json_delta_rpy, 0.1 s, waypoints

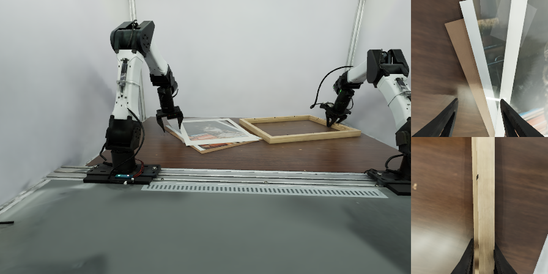R 559 -447 15, 33 7 -94, 27 -96 2, 26. L 397 344 29, 24 -8 -97, 29 -95 15, 69. Camera -560 130 303, 95 6 -31, 6 -100 0

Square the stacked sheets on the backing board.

{"right": {"position": {"x": 0.0, "y": 0.8, "z": 0.0}, "rotation": {"roll": 0.3, "pitch": 0.4, "yaw": 0.2}, "grip": 0.13}, "left": {"position": {"x": 6.7, "y": -4.5, "z": 6.3}, "rotation": {"roll": -2.2, "pitch": -2.7, "yaw": -1.3}, "grip": 0.74}}
